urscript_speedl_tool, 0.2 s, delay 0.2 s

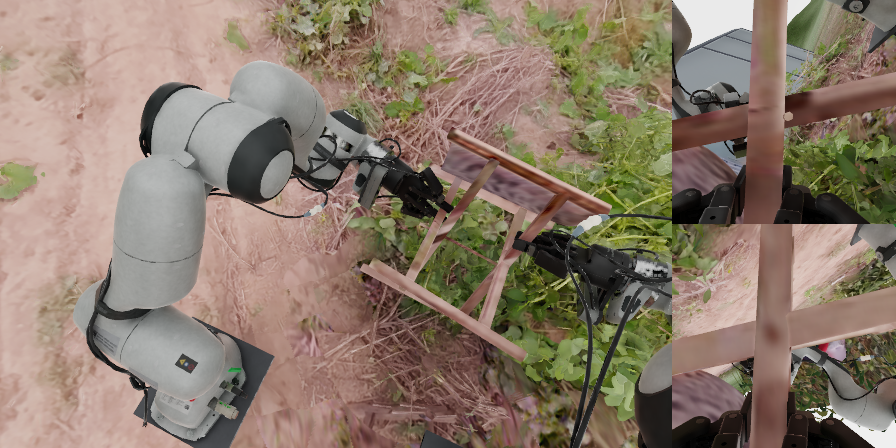R 364 713 317, -87 18 45, -48 -53 -70, 29. L 240 779 416, 73 0 -69, -23 94 -24, 30. Camera 1114, 0 90 45, 100 0 0

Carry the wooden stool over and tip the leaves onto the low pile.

speedl(in_tool([-0.061, 0.062, 0.223, 0.05, -0.04, -0.74]), a=5) # right
rq_move(254) # right
speedl(in_tool([0.060, -0.042, -0.234, -0.14, -0.14, 0.73]), a=5) # left
rq_move(254) # left
